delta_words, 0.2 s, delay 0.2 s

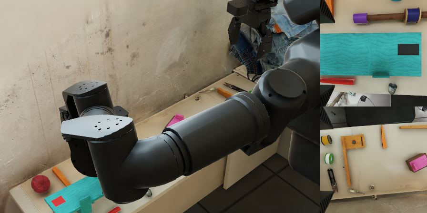R 277 684 1154, -9 100 0, -58 -5 81, 108. L -175 839 744, -4 100 -3, 64 0 -76, 108. Camera 904, 0 61 79, 100 0 0

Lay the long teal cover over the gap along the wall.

R right 0 L right 1 down 13 near 1 ccw 1
